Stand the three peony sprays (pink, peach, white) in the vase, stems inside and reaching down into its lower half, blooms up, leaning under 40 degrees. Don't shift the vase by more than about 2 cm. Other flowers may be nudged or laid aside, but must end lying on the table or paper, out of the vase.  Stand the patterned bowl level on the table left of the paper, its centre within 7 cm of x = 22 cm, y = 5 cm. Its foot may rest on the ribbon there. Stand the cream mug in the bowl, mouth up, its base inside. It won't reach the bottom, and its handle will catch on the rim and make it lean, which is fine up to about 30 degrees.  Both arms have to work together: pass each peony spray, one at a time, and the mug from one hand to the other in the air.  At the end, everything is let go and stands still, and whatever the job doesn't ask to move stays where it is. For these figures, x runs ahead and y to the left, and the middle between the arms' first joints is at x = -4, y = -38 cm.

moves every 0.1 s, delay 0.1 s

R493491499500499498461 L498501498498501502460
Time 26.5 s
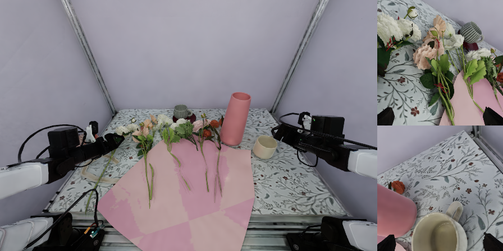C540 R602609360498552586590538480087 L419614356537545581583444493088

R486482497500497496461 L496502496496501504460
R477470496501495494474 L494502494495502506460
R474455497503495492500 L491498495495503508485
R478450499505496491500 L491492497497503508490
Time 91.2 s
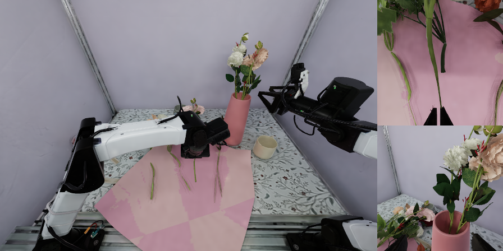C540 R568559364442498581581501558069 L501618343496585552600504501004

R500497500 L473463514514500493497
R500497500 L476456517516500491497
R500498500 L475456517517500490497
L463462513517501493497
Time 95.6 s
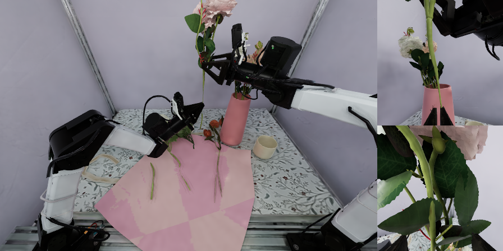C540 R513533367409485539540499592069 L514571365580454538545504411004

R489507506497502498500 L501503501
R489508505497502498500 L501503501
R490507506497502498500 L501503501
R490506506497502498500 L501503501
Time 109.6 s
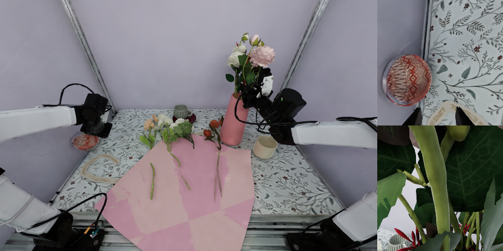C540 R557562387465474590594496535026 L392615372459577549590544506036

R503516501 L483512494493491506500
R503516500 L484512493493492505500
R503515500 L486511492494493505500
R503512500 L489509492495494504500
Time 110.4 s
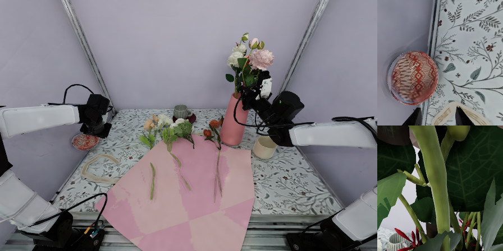C540 R557565387466474590594496535026 L389616372453577543587548510036

R501507500 L495505494497498502500
R500503500 L497502496
L499501498
hold
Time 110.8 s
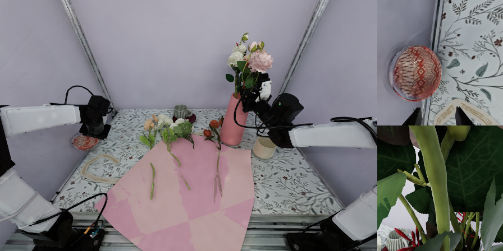C540 R558567387466476591594496534026 L387617371451577541586550510036

hold
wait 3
R500499500499500500527 L496509503496500500500
R500499500499500500527 L490517505493500500500
R500499500499500500526 L484525509490500501500
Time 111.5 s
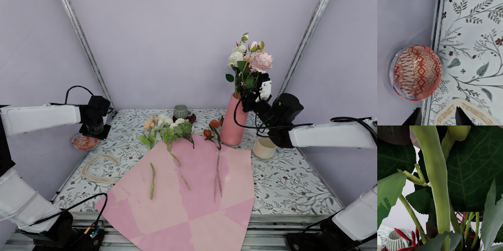C540 R558567387466476591594496534051 L386621371450578537586550510036

L482527511489501501500
L484523513490502501500
L486521514491503500500
R504500488 L488519513493503500500
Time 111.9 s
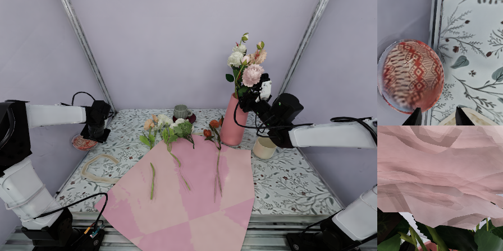C540 R558567387466476591594496534052 L380629373448581528585553506036

R508501477 L489518512494503500500
R513502464 L492515510496503499500
R516501456 L494511511499504499500
R516500455 L495508512501503499500
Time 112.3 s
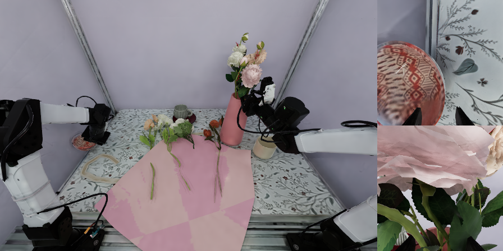C540 R561569379466478591594496534052 L376635374447582521584554502036

R516503455500500500500 L496507513502503498500
R516506457498501500500 L497509512502503498500
R515510458496501500500 L497509511502503498500
R514520461488503498500 L498508511502503498500
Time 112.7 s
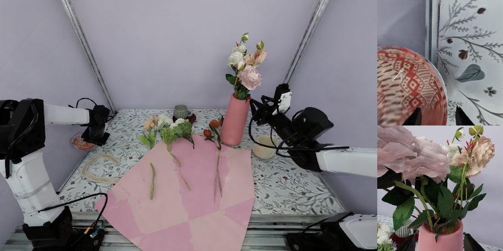C540 R567568363466477591594496534052 L374637375447582522584554502036

R515530465481506496500 L498508511502503498500
R510531478481505496500 L500508509501503498500
R507540485477506495500 L501505507501503498500
R507551491471508493500 L502502507502503498500
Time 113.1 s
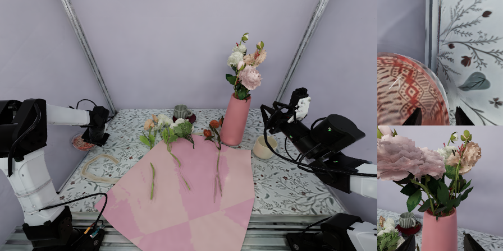C540 R571567353469483593595498531052 L373639376447582522584554501036

R506556490467509492500 L503501506502503498500
R508553487466510492500 L503501506502502498500
R512538485470511493500 L503501504501502498500
R513534485470511494500 L503501503
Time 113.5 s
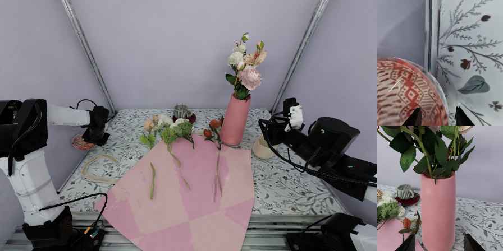C540 R571581349474514596597500526052 L373639377447582524584554501036

R513537488470512494500 L502501502
R513539491469512495500 L501501502
R512539498470513496500
R512537505470514497500
